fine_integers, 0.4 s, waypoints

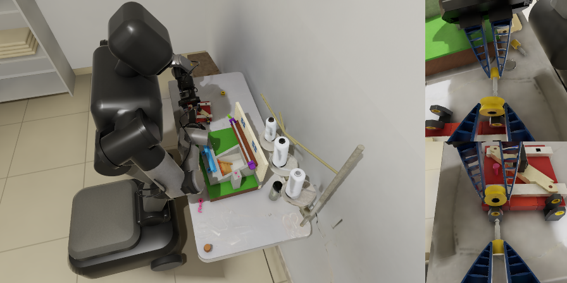R 213 185 32, 9 73 -68, 99 -12 1, 12. L 221 258 45, 0 -87 -49, -97 12 -21, 26. Camera 115 -677 1085, 14 58 -80, 97 -23 0
21251,18541,3222,-18536,-16510,-8157,1217,22063,25821,4537,13998,-17967,10541,2593

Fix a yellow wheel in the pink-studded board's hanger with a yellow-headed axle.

21252,18552,3234,-18481,-16653,-8166,0,22008,25665,3652,14063,-18021,10642,0
